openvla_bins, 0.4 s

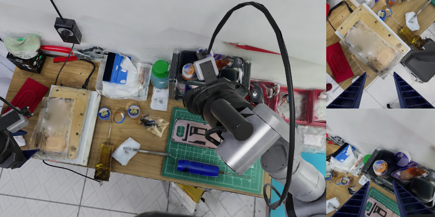R 85 -68 784, -28 -47 83, 92 -37 10, 49. L -347 87 795, 34 0 94, 61 76 -22, 57. Camera 961, 0 -27 -96

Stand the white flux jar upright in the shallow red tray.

122 117 139 128 128 128 123 128 128 128 128 128 128 142
